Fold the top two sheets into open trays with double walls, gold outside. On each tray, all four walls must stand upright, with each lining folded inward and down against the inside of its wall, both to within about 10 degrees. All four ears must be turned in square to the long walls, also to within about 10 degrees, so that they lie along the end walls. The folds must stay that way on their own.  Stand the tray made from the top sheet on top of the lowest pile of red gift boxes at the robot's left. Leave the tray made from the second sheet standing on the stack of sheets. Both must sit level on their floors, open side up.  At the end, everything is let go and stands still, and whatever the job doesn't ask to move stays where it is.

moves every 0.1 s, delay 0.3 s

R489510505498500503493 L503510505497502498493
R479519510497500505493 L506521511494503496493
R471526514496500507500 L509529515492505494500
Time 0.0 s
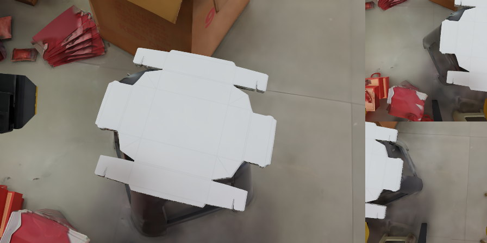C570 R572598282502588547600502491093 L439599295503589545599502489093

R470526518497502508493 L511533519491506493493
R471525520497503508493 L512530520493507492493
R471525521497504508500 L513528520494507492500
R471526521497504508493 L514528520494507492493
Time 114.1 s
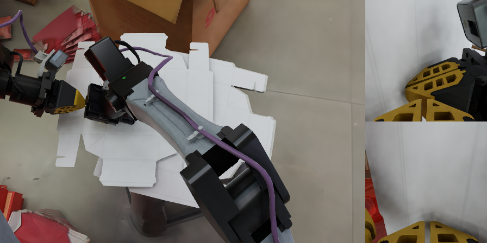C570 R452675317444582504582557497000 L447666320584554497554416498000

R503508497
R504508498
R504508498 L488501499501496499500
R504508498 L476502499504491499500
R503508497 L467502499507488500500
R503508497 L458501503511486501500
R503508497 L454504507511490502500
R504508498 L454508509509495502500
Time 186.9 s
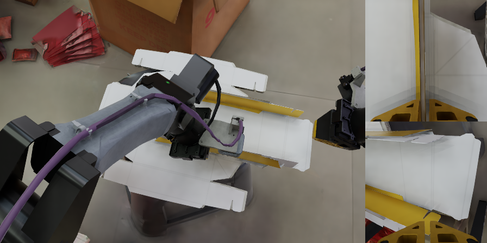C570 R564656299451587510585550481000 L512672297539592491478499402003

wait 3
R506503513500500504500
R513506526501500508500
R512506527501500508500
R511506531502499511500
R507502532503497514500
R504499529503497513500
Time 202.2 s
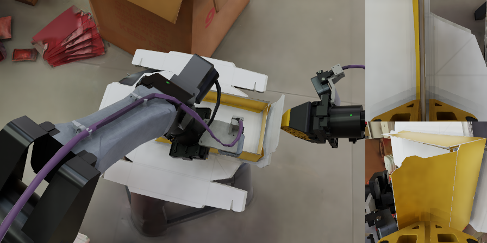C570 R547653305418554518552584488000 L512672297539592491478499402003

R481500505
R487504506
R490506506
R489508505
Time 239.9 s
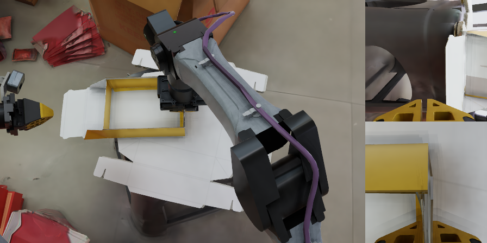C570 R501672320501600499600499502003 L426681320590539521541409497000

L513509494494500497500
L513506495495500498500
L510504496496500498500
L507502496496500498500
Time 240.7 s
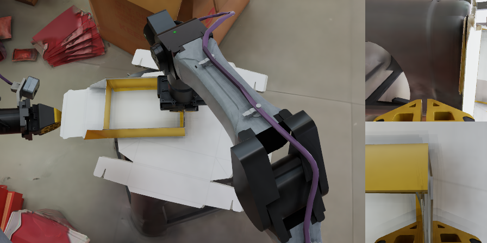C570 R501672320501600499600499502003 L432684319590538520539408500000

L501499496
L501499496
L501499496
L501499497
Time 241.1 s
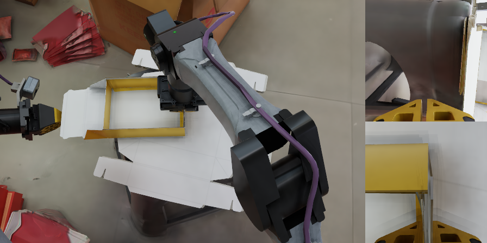C570 R501672320501600499600499502003 L432684319590538520539408500000

L501499497
L501500497
hold
hold
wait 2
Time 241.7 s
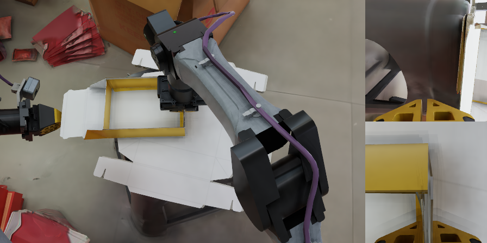C570 R501672320501600499600499502003 L432684318591537519538407502000

hold
hold
hold
hold
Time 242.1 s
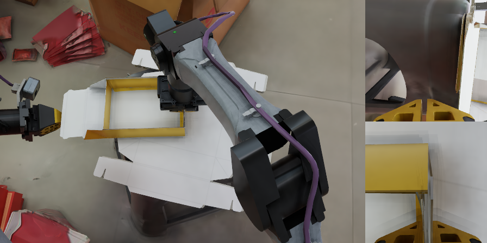C570 R501672320501600499600499502003 L432684318591537519537407502000

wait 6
L504500500
L509498501
L510495501
L510491501
L507484503
R498499501 L506478505
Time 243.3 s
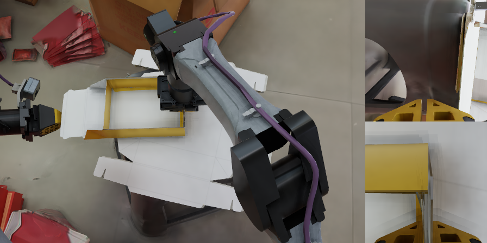C570 R501672320501600499600499502003 L433684317591537518537407503000

R498499502 L505473506502499502500
R498499502 L505470506
R498499502 L507468505
R498499502 L508468504
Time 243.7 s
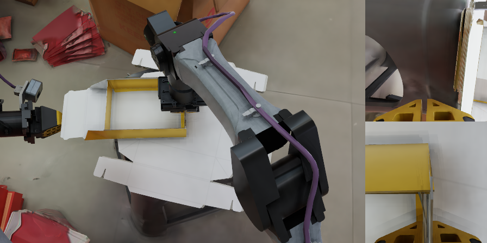C570 R501672319502600498600498502003 L434682317591537518537407503000

R498499502 L510467502
R498499502 L512467501
R498499502 L514469501
R498499501 L516472501
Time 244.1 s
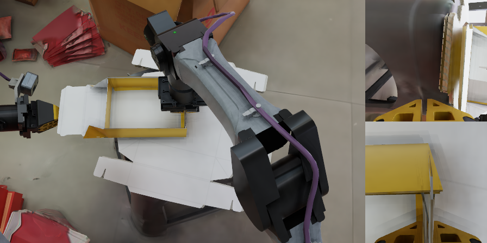C570 R501672319502600499600498502003 L434676318590539519539408501000

R498499502 L514478500
R498499501 L510483500
L505486501
L503487501
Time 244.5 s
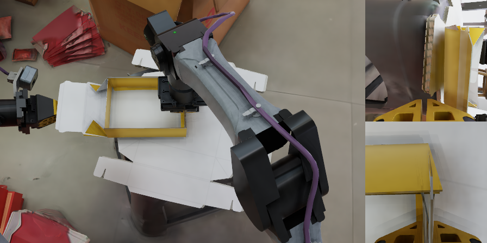C570 R501672320501600499600499502003 L437671318590539518539408501000

L503487501
L503487501
L502488501
L502492501
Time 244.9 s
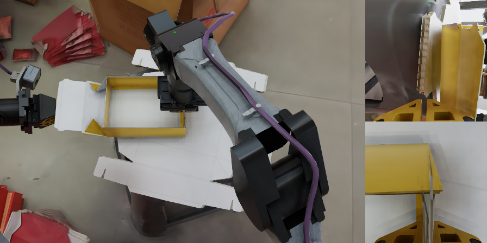C570 R501672320501600499600499502003 L438670318591538518538408503000

L501496500
hold
hold
hold
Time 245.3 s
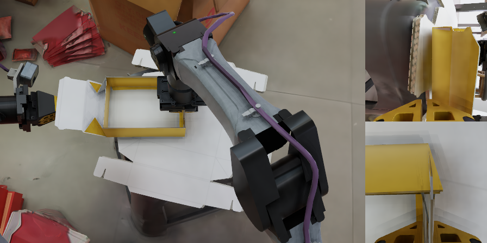C570 R500672320501600499600499502003 L438667319590538519538408502000

L504504500497505505500
L507506500495510510500
L510509500493514514500
L508510501492516518500
L508511500494511514500
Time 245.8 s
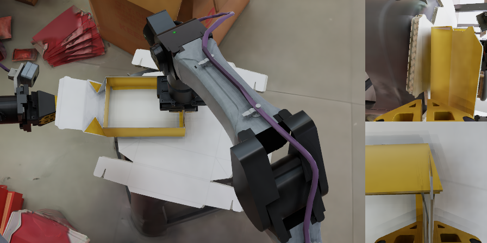C570 R500672320501600499600499502003 L440667318590539517539408503000

L508512499495506510500
L510509499497503507500
L512507500499502506500
L514499503502502506500
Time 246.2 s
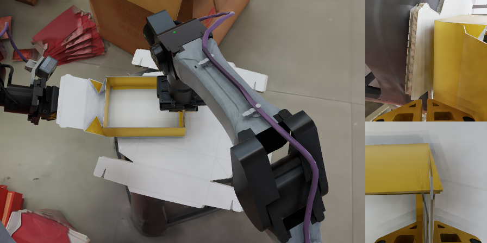C570 R500672320501600499600499502003 L445668319587549503549413503000

L514492506504501506500
L510493508504500505500
L506496509504500504500
L503500509504499504500
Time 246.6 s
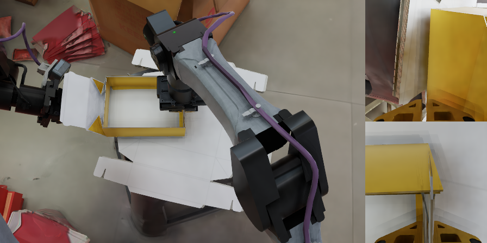C570 R500672320501600499600499502003 L451667317586550499550414506000

L503502508504499503500
L504501508505500503500
L503500509506500503500
L501501509506500503500
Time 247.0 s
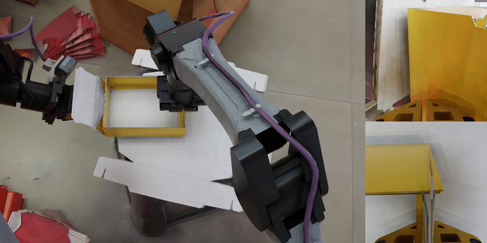C570 R500672320501600499600499502003 L454665317586552499552415507000

L498502508506500502500
L497502509506500502500
L497503509506500502500
L497503509506500502500
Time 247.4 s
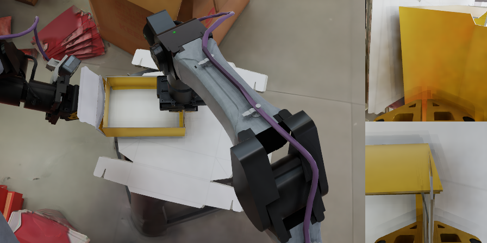C570 R500672320501600499600499502003 L456665317585552498552415507000

L497502508505500502500
L498501506504500502500
L498501504
L499500502
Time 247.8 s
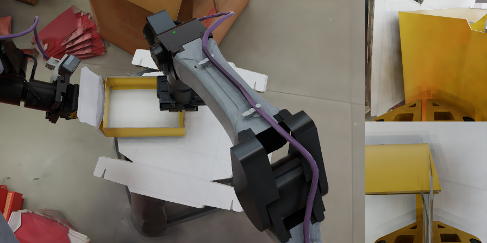C570 R500672320501600499600499502003 L455665318585553500553415505000

hold
hold
hold
hold
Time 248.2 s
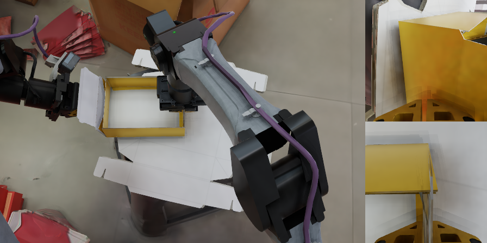C570 R500672320501600499600499502003 L455665319584554501553416502000

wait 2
L496491499
L492482498
L491470498
L490460498
L493459497
L495464496
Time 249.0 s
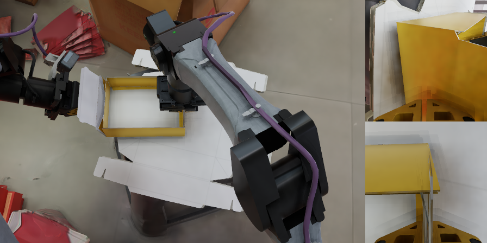C570 R500672320501600499600499502003 L455663319584554501554416502000

L501476494497501498500
L504486494496501498500
L511493495497501498500
L517495497
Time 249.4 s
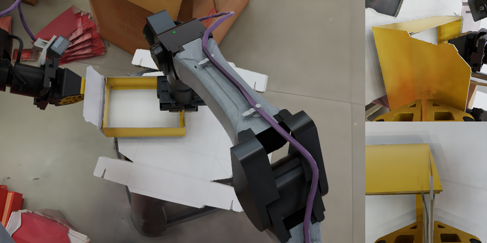C570 R500672320501600499600499502003 L454652321584555503555416500000

L524498498
L527502499
L522509502
L516512505500498498500
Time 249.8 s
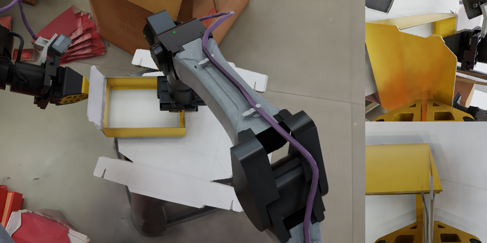C570 R500672320501600499600499502003 L458651319584555500555416501000

L512512506500497498500
L509509506501498498500
L507508505501498498500
L506507505502499498500
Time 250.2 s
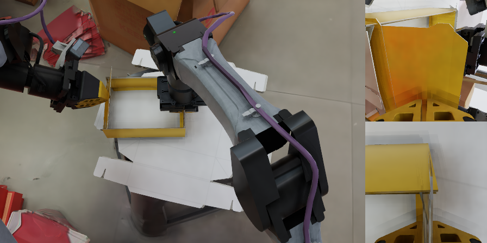C570 R500672320501600499600499502003 L463654318583555499555417503000

L506508504501499497500
L506508504501499497500
L506509504
L506510503
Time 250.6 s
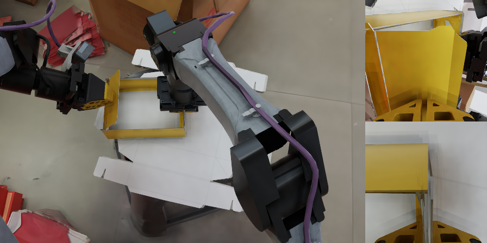C570 R500672320501600499600499502003 L465656319583556500556417503000

L504508503
L503507502
L502506502
L502506501
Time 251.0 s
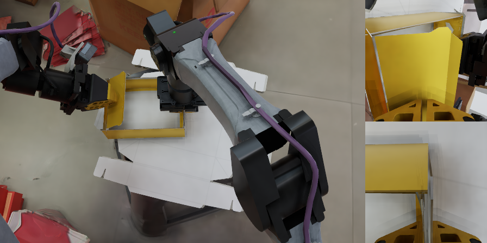C570 R500672320501600499600499502003 L466657319583555501555417503000

L502506501
L502505501
L502505501
L502505501
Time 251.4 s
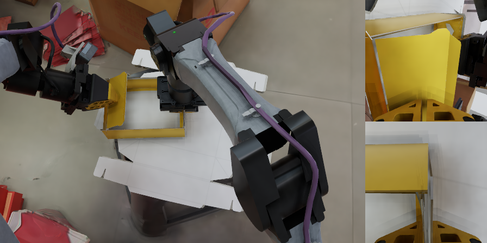C570 R500672320501600499600499502003 L466657319583555501555417503000

L501505500
L501506499
L500506499
L500506498
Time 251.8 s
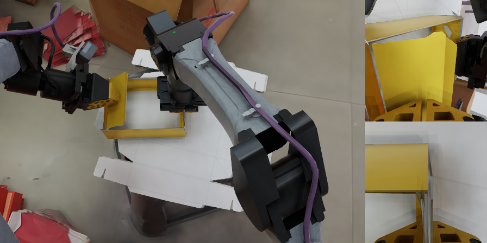C570 R500672320501600499600499502003 L467657320584554502554416501000

L500505498
L499503499
L499502499
L499502499
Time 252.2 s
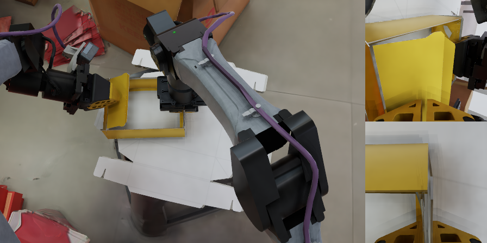C570 R500672320501600499600499502003 L467658320585553502553415503000

hold
hold
hold
R500500501501500501535 L493494499
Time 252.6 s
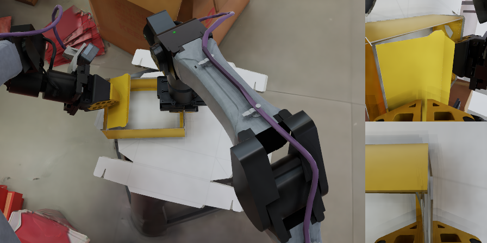C570 R500672320501600499600499502003 L467658320585553502553415503000

R500500501501500500535 L487487499
R501496500500501500523 L484484499499502505514
R502492497 L483482499499503508507
R502480497 L484485499498504512506
R502468497 L486489496495505514500
R503458496501500501500 L486490495495505516506
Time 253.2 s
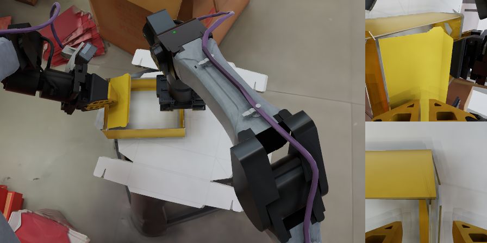C570 R500672321500600500600500502037 L465656320583555500555417503009

R505454492502500501500 L486490495495505517500
R507457489502500501500 L487492493494505518508
R506454491503500502500 L489492493494504519506
R505462493503500502500 L490491493494503519508
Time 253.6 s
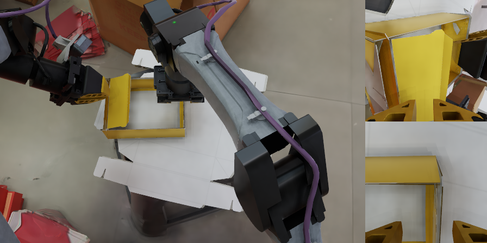C570 R499664322498600503600502502037 L461654321575566496566425503011

R505472493 L489490494494502519505
R517480486501501500500 L488488495496501518508
R530482479502502500500 L489487496497501517505
R539481475503502501500 L491487495497501515500
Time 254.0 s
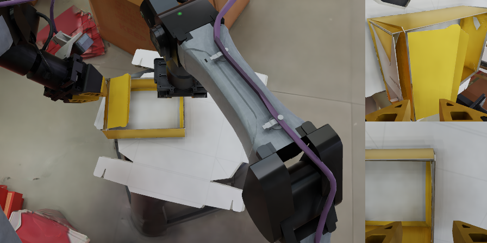C570 R499655322496600507600504502037 L459655320562578490578438502021

R540479482507502503507 L493486496499500515505
R541482489509503504507 L494485497500500514505
R540487489509502503500 L495484497500500514500
R539490487508501502500 L496483499502500514505
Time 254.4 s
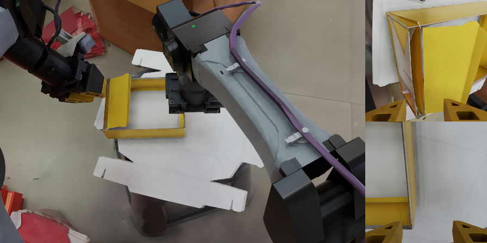C570 R508653311498600505600502501040 L458655320551585487586449502028

R538490486508501501500 L497481500503499515505
R538489487508501501500 L498481501504499515500
R540489486508501500507 L498479502506499515506
R541489485508501500507 L497478504507498515506
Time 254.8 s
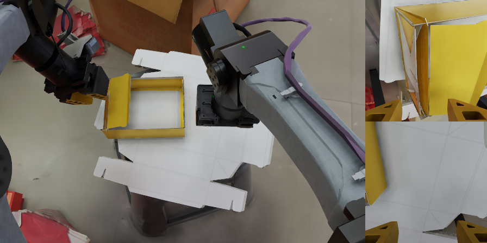C570 R521651304496600509600504498043 L458657319541590483591459503035

R541491484508501499500 L497477505509498514500
R541491483507501499500 L497478506509498514505
R542492483507500498500 L497480507510498514505
R541493483507500498500 L497482507510498514500
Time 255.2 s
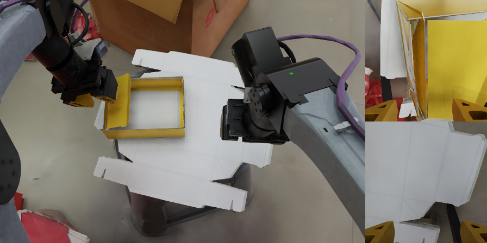C570 R533649298496599514600505495050 L460658317530594482595470502041

R542494481507500497506 L497483507510498514505
R541494481506500497506 L496483506511497514505
R538494482506500497500 L496483507511497514500
R528495488505499497500 L495482507510497511500
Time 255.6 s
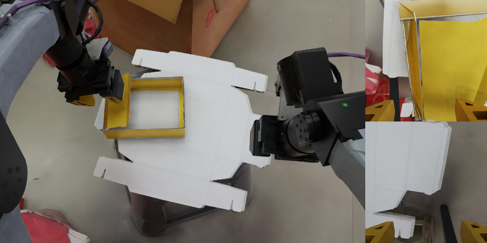C570 R545647291497598519600504492053 L462658318519597484598481501047

R523497489504498497500 L495481509511498510506
R520498491503498498500 L494481508510498509506
R521499490503499498500 L494480508510498508500
R519498491503500498500 L496480508510498507500
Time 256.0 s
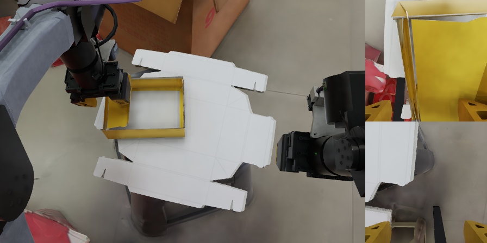C570 R554646286499597523600503491055 L463658317510599486599490501052

R515498492503499498500 L496481508510498506500
R512498494503499498500 L496481508510499506500
R511498494 L496481508510499505500
R511498494 L496480508510499505500
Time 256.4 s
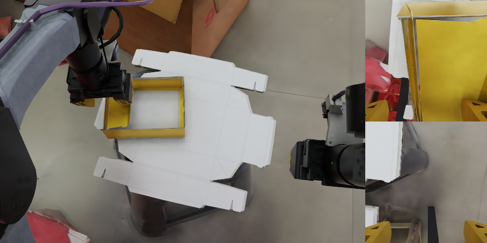C570 R560645283501597525599501490055 L463658317505599488600495502055

R512498494 L496480508510499505500
R510499494 L496480507510499504500
R507500495 L497482506508499503500
R503500496 L497488504505499502500
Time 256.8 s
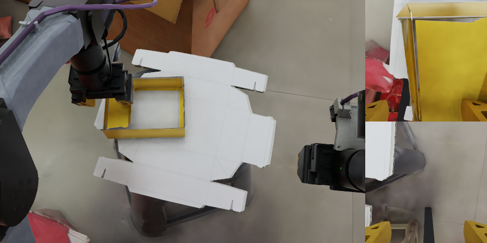C570 R563645282503597526599500490055 L463658318502599490600498502055

R502500496 L498496503
R501500496
R501500496 L501501501
R501500497 L501501501
